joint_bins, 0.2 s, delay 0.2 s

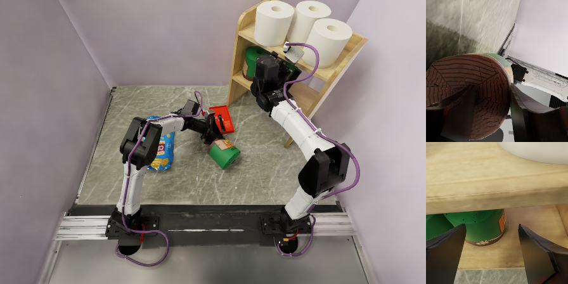R joints 21 100 94 -5 66 16, 481 -281 356, 70 -71 -7, -71 -69 -12, 67. L joints -26 131 91 -15 62 -48, 354 -50 84, -16 -91 -38, 11 -39 91, 41. Camera -121 11 857, 52 -3 -86, -2 -100 2

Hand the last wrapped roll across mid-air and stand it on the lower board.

128 128 128 128 128 128 203 128 125 131 123 128 126 0
